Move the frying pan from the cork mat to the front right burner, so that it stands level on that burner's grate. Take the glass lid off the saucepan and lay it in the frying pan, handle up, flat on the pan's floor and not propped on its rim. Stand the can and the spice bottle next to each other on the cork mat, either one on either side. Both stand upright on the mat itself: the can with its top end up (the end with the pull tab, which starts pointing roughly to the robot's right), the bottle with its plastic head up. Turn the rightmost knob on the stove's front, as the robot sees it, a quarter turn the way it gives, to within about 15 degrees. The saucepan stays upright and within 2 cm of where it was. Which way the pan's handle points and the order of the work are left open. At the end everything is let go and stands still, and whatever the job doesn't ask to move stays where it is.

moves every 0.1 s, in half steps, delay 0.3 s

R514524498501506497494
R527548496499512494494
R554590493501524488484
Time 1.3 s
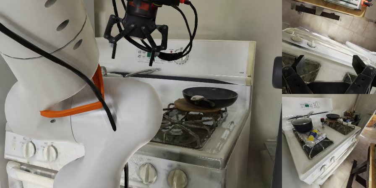C512 R494525451481598496598519501089e474462340

R576622489501532484489
R590644485502538481480
R595652481502542479489
R595654481502542479478
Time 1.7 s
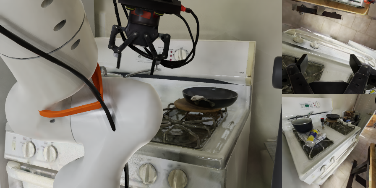C512 R497533451483598497598517496075e473462340

R595654481502542479487
R583650484501538482481
R573648486500532485491
R551640492497522488493
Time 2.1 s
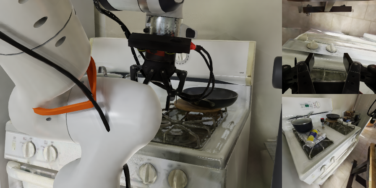C512 R512558450493600501596507474049e470460344

R534634498497514493500
R522616501498508495500
R519600502
R519586502
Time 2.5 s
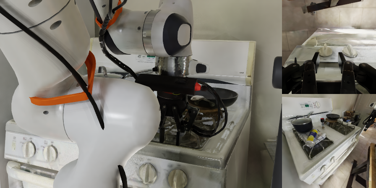C512 R519579448499600502592502462040e472456355

R520578504
R519568507
R518560510
R517550512
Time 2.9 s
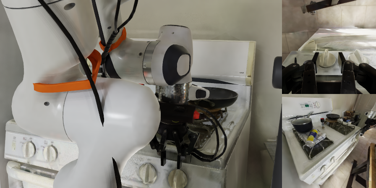C512 R520591449500600501592501461040e477452368

R516542517
R515526518
R512514517
R510504513
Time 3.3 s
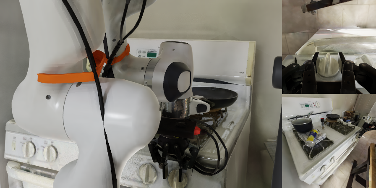C512 R521600449500600501592500460040e481452378

R509500511
R509498509
R507498510
R506498508
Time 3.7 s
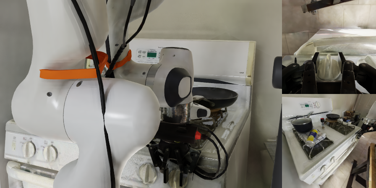C512 R522603450501600500592499461040e484452383

R502500505
hold
hold
hold
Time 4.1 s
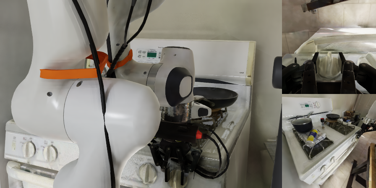C512 R523602451501600501592499460040e484452383

hold
hold
R500498500500498500460
R500498500500498500460
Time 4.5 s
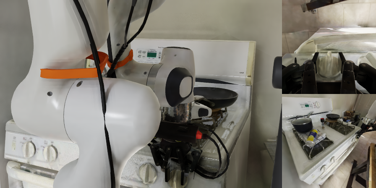C512 R523603452501600501591500460040e484452384

R500498500500498500463
R499498498500498500473
R499498498500498500478
R499498498500498500478
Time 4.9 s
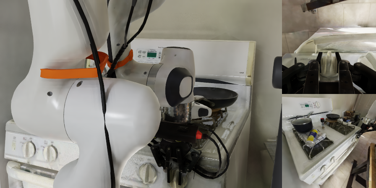C512 R523603452501600501591500460024e484452384

R499498498500498500478
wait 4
R499500498
R499500498498498496490
R500500500498498492490
R502500499497496488490
R502500499495494480490
R502500499495494476490
R502500499495494476490
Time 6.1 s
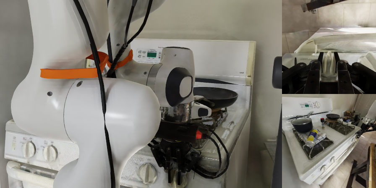C512 R523603452501600500592499460022e484452384

R500500500498494477490
R500500500498494477490
R500500500498494477490
R501500502500494476490
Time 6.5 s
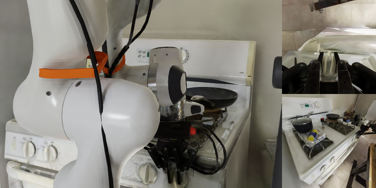C512 R523603452512599497592487463022e482452385

R501500502500494476490
R501500502498494477490
R501500502497494475490
R501500502496492473490
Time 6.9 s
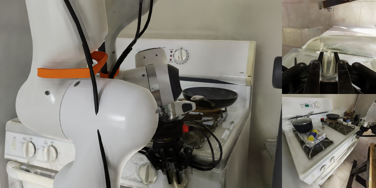C512 R523603451523597495591477466022e481452386

R501500502495492469490
R502500504494492468490
R502500504494492468490
R502502504493490466490
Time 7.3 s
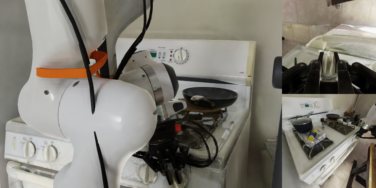C512 R523603451533594495589467469021e480452387

R502502504494488463490
R504502505495486460490
R504502505495484460490
R504502505494482459490
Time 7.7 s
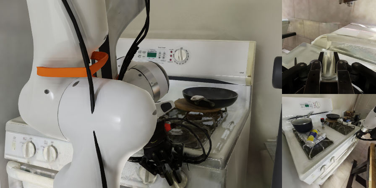C512 R523603451549587493584451475021e479452390

R505502506495482456490
R505502506494480454490
R505502506494478454490
R506502508494478454490
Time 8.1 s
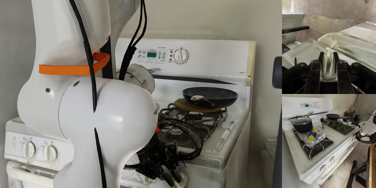C512 R524602451565576495574435483020e479453394

R506504508494476454490
R506504508493476457490
R507504510493476457490
R507504510492476458490
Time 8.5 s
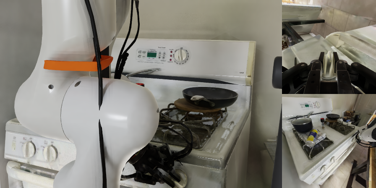C512 R524602451578562499562422492019e480455402

R507504510492474458490
R507504510492474458490
R508504512492472458490
R508504512491474460490
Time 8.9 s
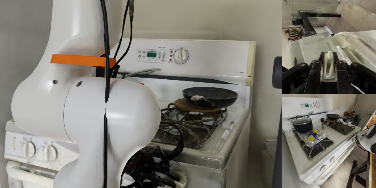C512 R524602451589544505544410503018e481459413

R508504512492474462490
R508504512494478468490e488564580
R508504512495480474490e487558568
R506506513498486481490
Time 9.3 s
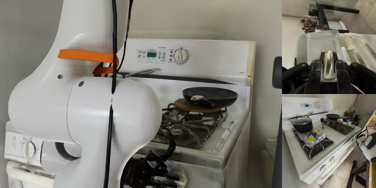C512 R524601451596524515522404515017e481468428

R506506513500490487490
R506506513502492495490
R506506513504494498490
R506508513504496500490
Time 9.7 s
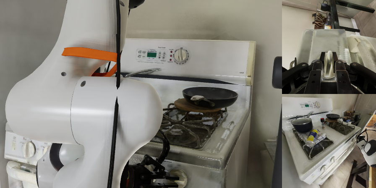C512 R524601451597513521509402520017e479474435

R506508513504496500490
R506508513504496500490
R506508513505496502490
R506508513505496502490
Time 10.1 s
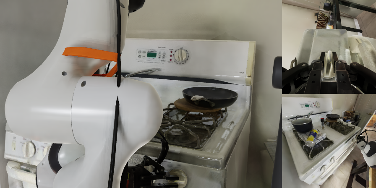C512 R524601451597512522507402521017e478475437

R506508513505496502490
R506508513505496502490
R506508513505496502531
R506508513503496503531
R506506513503496503531
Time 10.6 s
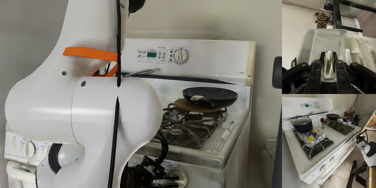C512 R524601451597511522507402521016e478476437

R504504509503498503521
R503502507503498503512
R502500504
hold
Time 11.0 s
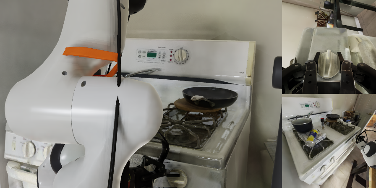C512 R525602452597511523507402520039e479476438

hold
hold
hold
hold
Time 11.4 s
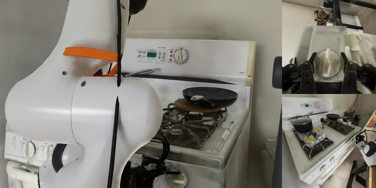C512 R525602452596512524507402519047e479477438

hold
R497496499
R475490489
R455486479500502500500
R444454477506518508500
R443420482512532517500
R453378499520550530500
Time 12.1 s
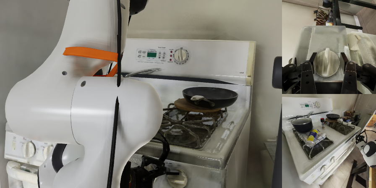C512 R523603452596513524508402519047e479475436

R466346518523564540500
R482322541524568548500
R488310560525564555500
R501326594519542557500
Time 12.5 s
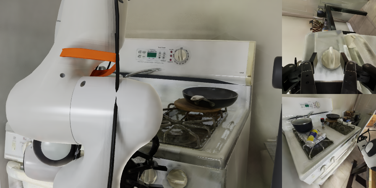C512 R516596449597521509520403511047e476467426

R511354616513518558500
R527402635503492556500
R536442646495474551500
R542468655489462549488
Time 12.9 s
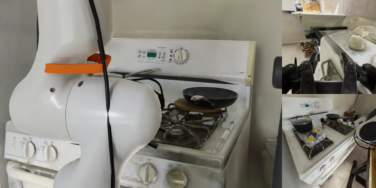C512 R515571460588545485544411491047e471453393

R543482663486456546488
R544484669485454544491
R543488676485452544500
R541492681483452545500
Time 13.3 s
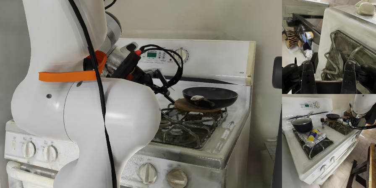C512 R522558486574567499567426499035e472452385

R541494686483452545500
R541496686485452544500
R541498686487452543500
R537520663488460536500
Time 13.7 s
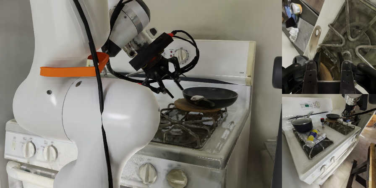C512 R530552509558581512578441521035e478453393

R534542643490466531500
R521562605490476522500
R509570573492486517500
R496558548494492511500
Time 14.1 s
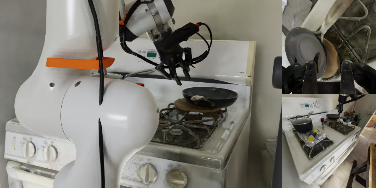C512 R537549529542589519581454537035e486456405

R485540531495494509500
R481526522495496509500
R481518515494496507500
R480518514494496507500
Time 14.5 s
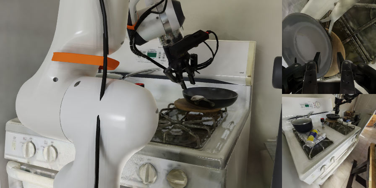C512 R542555538536591520580459544035e492461414

R479520512494498507500
R480520509494498507500
R485516507495500504500
R492508502
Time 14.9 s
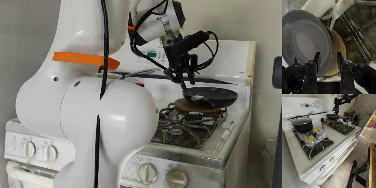C512 R542555539535592520580460544035e492461415

hold
R500498496
R502496495
R502498495
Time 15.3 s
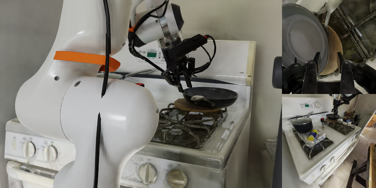C512 R539558540533593519581462546035e493463417

R500498496
R500498496
R500498496
R500498496
R500498496
R500498496
R500498496
R500498496
R500498496
R500498496
R500500496
R500500496
R500502496
R500502496
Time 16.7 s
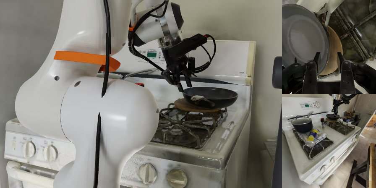C512 R540557540533593518581463546035e493463417

hold
hold
hold
hold
hold
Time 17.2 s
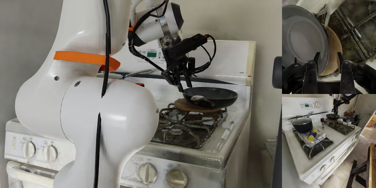C512 R540558540533593518581463546035e493462417

hold
R507516506
R512532508
R517546512
R520556520
R521556526
R521554528
R519544527
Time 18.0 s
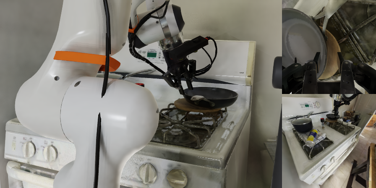C512 R540560538532593517581464546035e493463418

R517534527
R514522526
R513514525
R512510525505498498500
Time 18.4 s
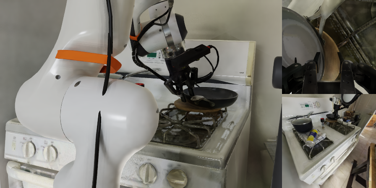C512 R542567539532593516581465546035e495465420

R512508525505498498500
R511508524505498498464
R511510524505498498464
R509510520504500498468
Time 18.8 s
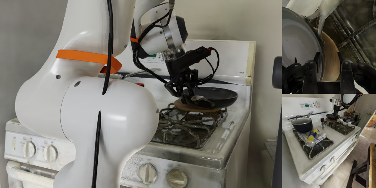C512 R542568539532593516581464546035e495465421

R507508516502500499478
R501508511500500500487
R496508506498500501494
R495506502498500501494
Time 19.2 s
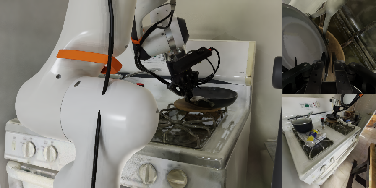C512 R544568541533593519581462546009e496466421

R494506501498500501494
R494506501
R494506501
R494506501
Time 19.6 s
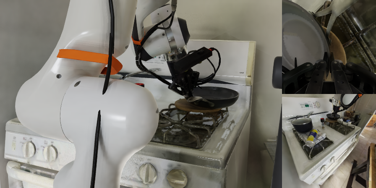C512 R545569542533592519581462545005e496466422

R494506501
R494496501
R494486501
R494468501
R494448501
R494436501
R498424501
R502428499
R505436496
R505444491
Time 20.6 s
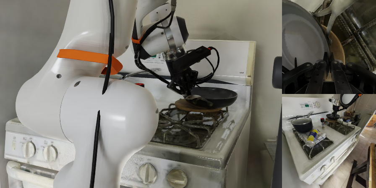C512 R543567542533593518581463546005e496466422

R502450490
R501454488
R499466489
R498482492
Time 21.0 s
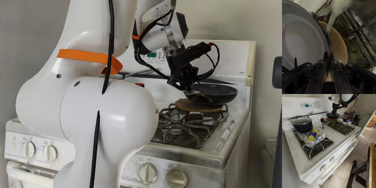C512 R544563543533593518581463545005e496466422

R498498495
R498508496
R498512496
R499510498
